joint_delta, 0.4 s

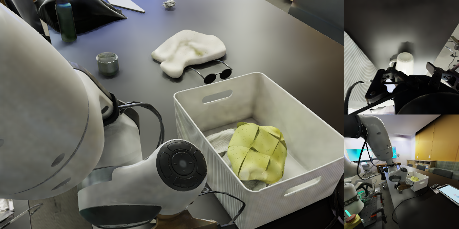R joints -57 36 53 -144 1 164 -96, 457 101 73, 1 47 -88, -100 6 2, 89. Camera 329 -349 695, 28 74 -61, 93 -36 0

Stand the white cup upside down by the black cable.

R418595526529500480422501
